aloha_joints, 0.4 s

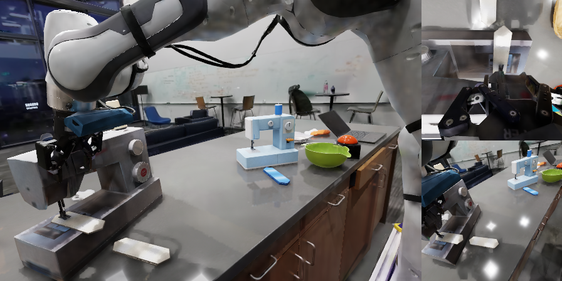R joints 26 24 13 -89 -12 130 16, 611 442 234, 28 14 -95, -45 89 0, 72. Camera 31 491 414, 74 -63 -25, -66 -75 -7
[0.449, 0.412, 0.232, -1.558, -0.201, 2.274, 0.282, 0.81]

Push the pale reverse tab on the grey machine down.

[0.452, 0.432, 0.230, -1.536, -0.208, 2.281, 0.285, 0.81]
